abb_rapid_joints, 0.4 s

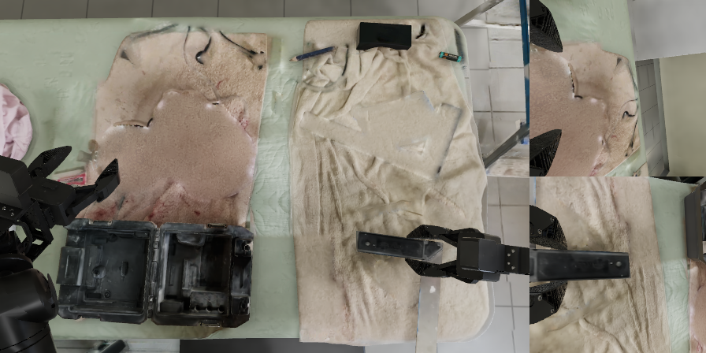R joints -27 -78 71 -101 -23 -1 35, 289 -286 60, 9 55 -83, 99 -13 1, 40. L joints 7 8 20 -115 -13 48 -43, 477 340 143, 77 -23 -60, -27 -96 2, 92. Camera 302 -2 853, 17 2 -98, 0 -100 -2
T_ROB_R: MoveAbsJ [-26.6,-78.0,70.6,-100.6,-22.6,-1.3,34.9], vmax, fine, tool0;
T_ROB_R: g_MoveTo 40.0;
T_ROB_L: MoveAbsJ [7.2,7.6,19.9,-115.3,-12.6,47.7,-43.3], vmax, fine, tool0;
T_ROB_L: g_MoveTo 92.4;

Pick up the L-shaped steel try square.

T_ROB_R: MoveAbsJ [-25.5,-76.1,72.2,-95.6,-18.1,-6.8,36.6], vmax, fine, tool0;
T_ROB_R: g_MoveTo 0.0;
